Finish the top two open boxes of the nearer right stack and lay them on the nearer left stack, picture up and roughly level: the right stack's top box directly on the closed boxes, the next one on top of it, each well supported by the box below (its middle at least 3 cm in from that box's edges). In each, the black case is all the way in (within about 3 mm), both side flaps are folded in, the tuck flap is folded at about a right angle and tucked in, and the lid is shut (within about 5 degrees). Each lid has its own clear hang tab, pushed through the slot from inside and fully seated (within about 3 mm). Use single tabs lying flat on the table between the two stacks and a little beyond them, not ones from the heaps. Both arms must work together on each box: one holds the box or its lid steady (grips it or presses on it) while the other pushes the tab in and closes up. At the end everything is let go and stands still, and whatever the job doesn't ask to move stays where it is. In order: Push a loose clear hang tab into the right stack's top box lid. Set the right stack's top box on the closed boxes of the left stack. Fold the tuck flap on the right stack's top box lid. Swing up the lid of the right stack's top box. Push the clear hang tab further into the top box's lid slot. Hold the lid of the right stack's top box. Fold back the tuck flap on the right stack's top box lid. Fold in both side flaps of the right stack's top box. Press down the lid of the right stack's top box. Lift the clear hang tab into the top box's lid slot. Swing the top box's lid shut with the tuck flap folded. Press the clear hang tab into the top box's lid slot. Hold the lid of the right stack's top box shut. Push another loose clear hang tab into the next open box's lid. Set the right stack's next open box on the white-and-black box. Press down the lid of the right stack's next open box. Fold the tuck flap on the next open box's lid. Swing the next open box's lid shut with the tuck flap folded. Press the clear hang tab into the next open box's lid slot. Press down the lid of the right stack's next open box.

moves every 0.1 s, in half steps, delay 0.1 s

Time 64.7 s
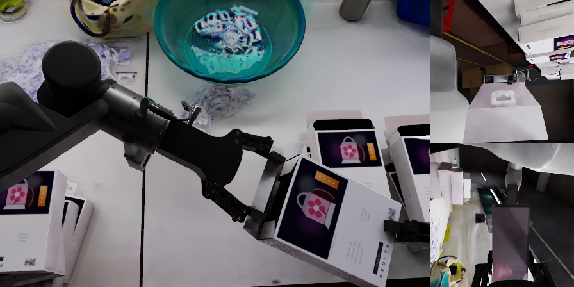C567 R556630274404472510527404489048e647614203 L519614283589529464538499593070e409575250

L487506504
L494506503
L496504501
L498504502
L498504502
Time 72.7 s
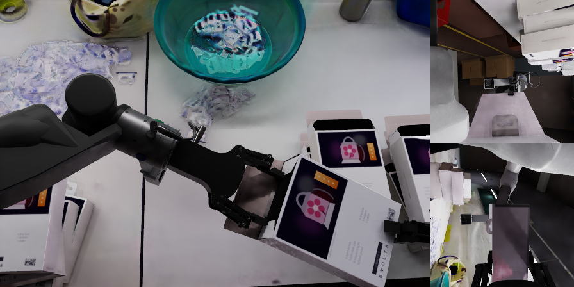C567 R556631274404472510527404489048e647614203 L522624282590521463538499592062e410580255

hold
L498502500502500498500
L498504502504502497500
L498504502
L500504502
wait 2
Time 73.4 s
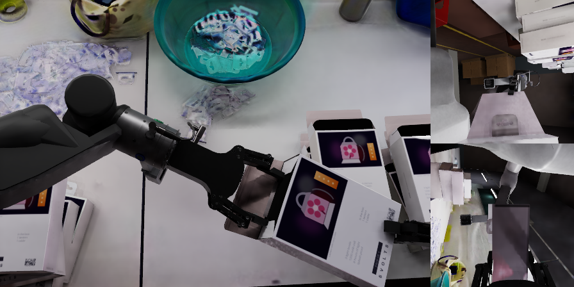C567 R556631274404472510526404489048e647614203 L521624282591520463539497592062e410580255

L500502502500500502500
L500502502498498502500
hold
L500500500
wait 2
L500500500500500500484
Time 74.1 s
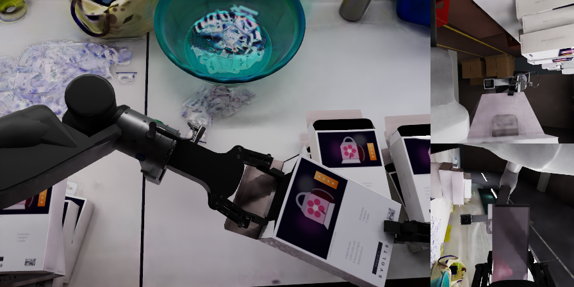C567 R556631274404472510526404489048e647614203 L521625282591520463538498592062e410580255

L500500500500500500484
L500500500500500500489
hold
hold
hold
L500500500500500500506
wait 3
L500498500
L498494500
L498490500
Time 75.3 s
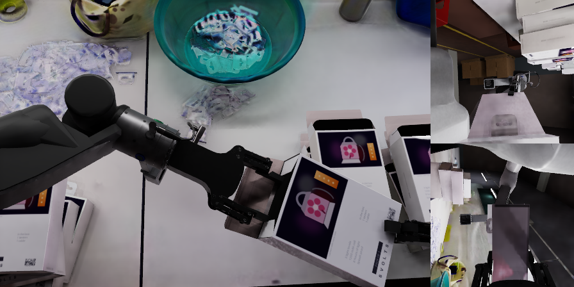C567 R556630274404472510527404489048e647614203 L521624282591520463538498592051e410580255

L498488500
L498484502
R502504502 L496478501
R502504502 L496474501
R502504502 L496474501
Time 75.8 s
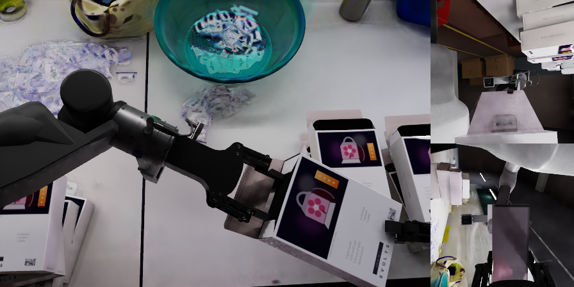C567 R556630274405471509528405489048e647614203 L521622282591521463538499592051e410579254

R502504502 L498472502
L498472500
L496476500
L496478498
L488486502
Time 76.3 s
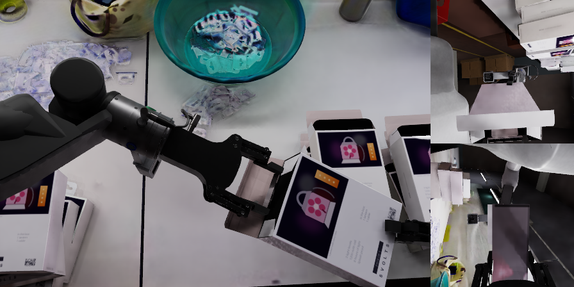C567 R556630274405472510527404489048e647614203 L520617283591521463538499593051e409578252

L481492506
L481496510
L485498506
L487500506
L487500504
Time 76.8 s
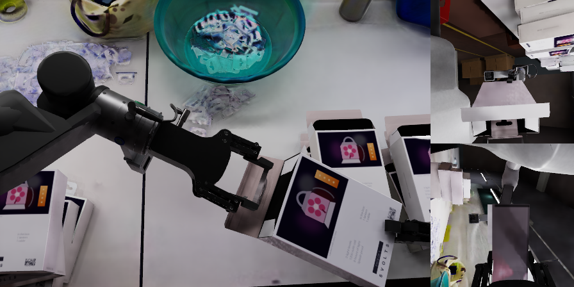C567 R556630274404472510527404489048e647614203 L516616284591521463538498592051e408578251

L487502504
L487502504
L490502503
L494500501
hold
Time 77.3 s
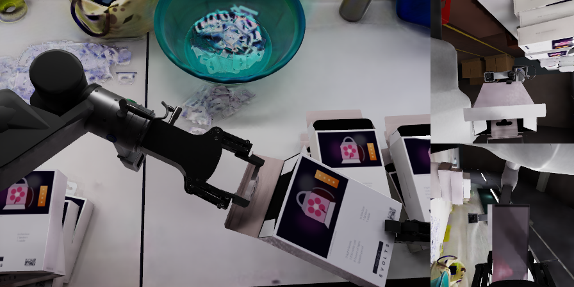C567 R556630274404472510527404489048e647614203 L514617285591521463538498592051e408579250

hold
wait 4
L502500502
L501504504498500502500
L504510502
L504512500
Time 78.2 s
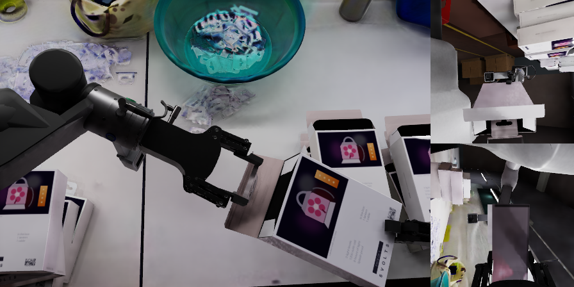C567 R556630274404472510527404489048e647614203 L514617286591521463538499592051e408579251

L502514500
L502514500
L502514500
L502514498
L502508500
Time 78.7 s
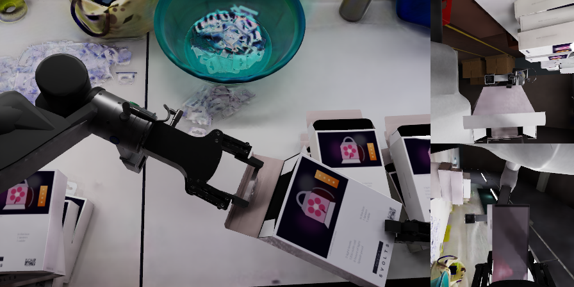C567 R556630274404472510527404489048e647614203 L514620285590521463538499592051e409579252

L502504500
hold
hold
L502506500
L502512498
L502512498
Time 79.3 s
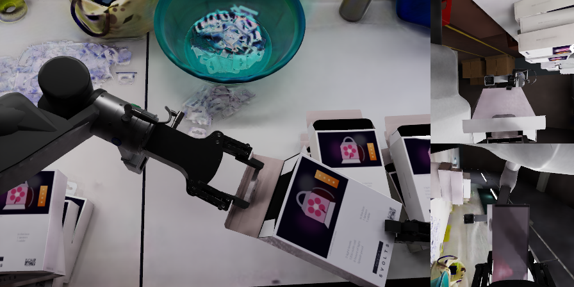C567 R556630274404472510527404489048e647614203 L514621286590521463538499592051e409580252

L502512498
L502512498
L502512500
L502506500
hold
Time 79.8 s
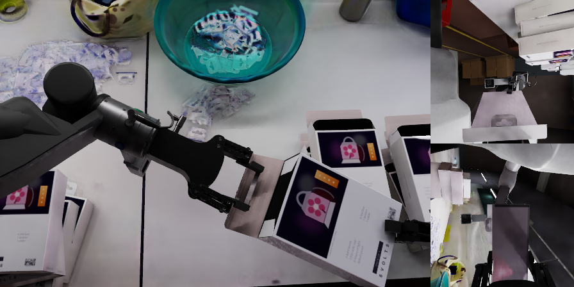C567 R556630274404472510527404489048e647614203 L515624285590521463538499592051e409580253

hold
hold
L500502500500500500520
L500502500500500500520
L500500500500500500514
hold
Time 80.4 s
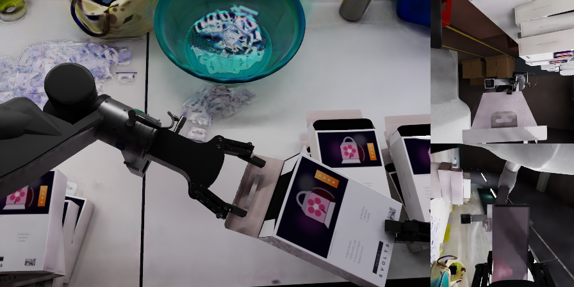C567 R556630274404472510527404489048e647614203 L515624285590521463538499592069e409580253

hold
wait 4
L492494503501500504500
L483490506503500506500
L474494511505500511500
L470500512504500513500
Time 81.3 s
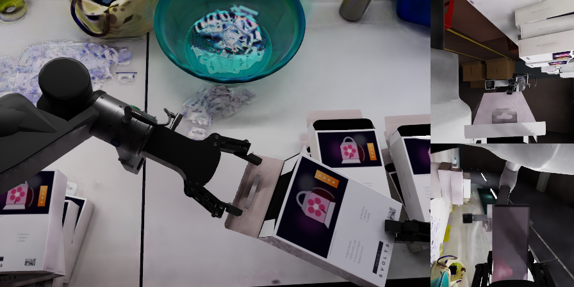C567 R556630274404472510527404489048e647614203 L513623286590524463538500592070e409580252

L474524513503498506500
L481546510
L492562503
L502562498
L515536492
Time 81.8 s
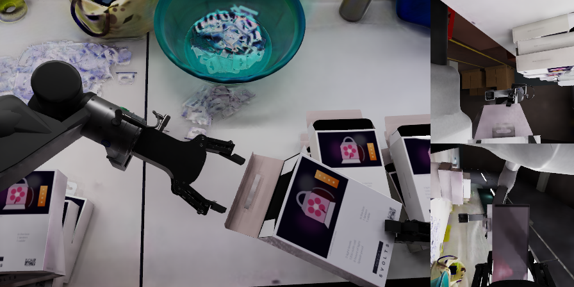C567 R556630274404472510527404489048e647614203 L508632288589529464538499593070e409581252

L524512489
L517478490
L509456493
L504450499
L504456499
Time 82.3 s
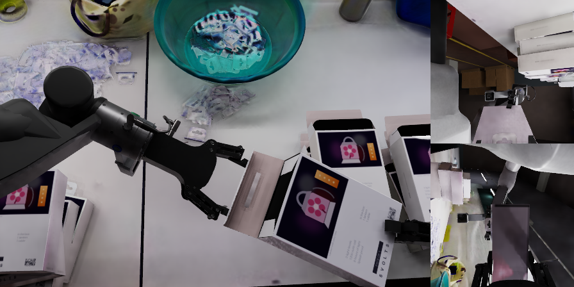C567 R556630274404472510527404489048e647614203 L512630287589529464537500593070e409580253

L509462495
L515464492
L522470489
L526474489
L526482487
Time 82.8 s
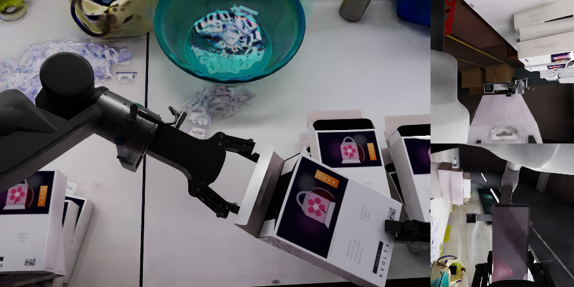C567 R556630274404472510527404489048e647614203 L515622285589529464537500593070e409578252

L524490489
L517494490
L515494492
L513496494
L513496494
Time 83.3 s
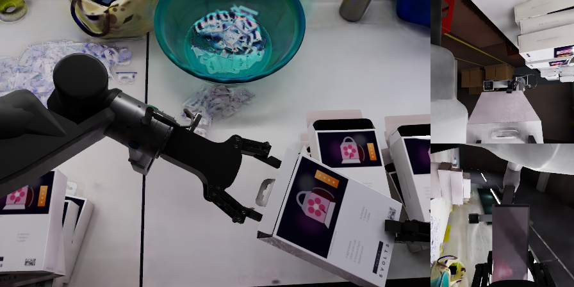C567 R556630274404472510527404489048e647614203 L520620283589529464537500593070e410576253

L509496495
L504502497
L500508500
L500506500
hold
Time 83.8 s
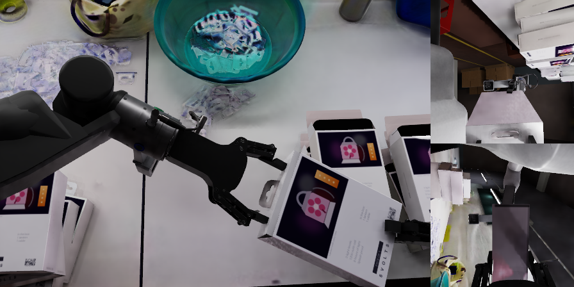C567 R556630274404472510527404489048e647614203 L521620283589529464538499593070e410576253

hold
hold
L494518501
L487536504
L486546502
L486548500
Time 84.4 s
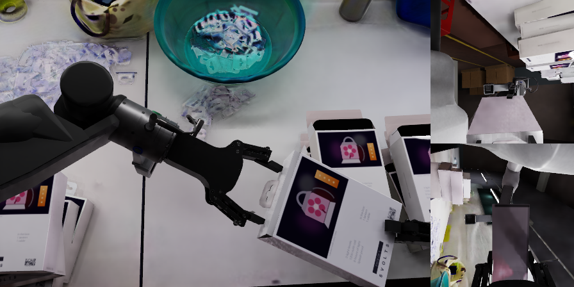C567 R556630274404472510527404489048e647614203 L520625283589529464538499593070e410578253

L488532482
L488516468
L491504461
L494500465
L499496478
